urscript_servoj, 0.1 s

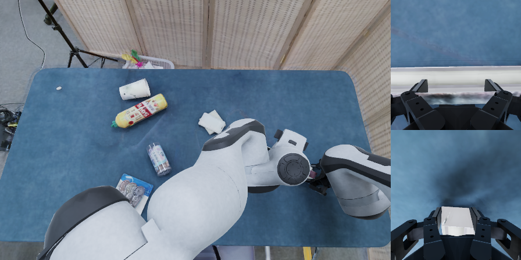R joints -58 22 33 -143 32 163 9, 445 -416 27, 22 27 -94, -91 40 -10, 43. L joints -43 37 -3 -106 36 163 -100, 491 -274 69, 36 -17 -92, -40 -92 1, 85. Camera 242 -17 877, 37 3 -93, 8 -100 0
servoj([-1.0164, 0.3773, 0.5682, -2.4999, 0.5608, 2.8534, 0.1602]) # right
rq_move(125) # right
servoj([-0.7553, 0.6539, -0.0566, -1.8528, 0.6363, 2.8417, -1.7412]) # left
rq_move(0) # left

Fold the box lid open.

rq_move(245) # right
servoj([-0.8542, 0.6226, 0.0525, -1.9100, 0.7371, 2.9208, -1.8770]) # left
